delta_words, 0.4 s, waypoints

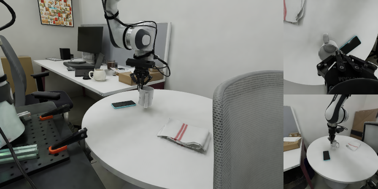R 5 269 829, -3 100 1, -97 -3 25, 6. Camera 388, 2 34 94, 100 -5 0

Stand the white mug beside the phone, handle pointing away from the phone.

R left 45 up 5 near 55 ccw 22 tipright 2 close 6
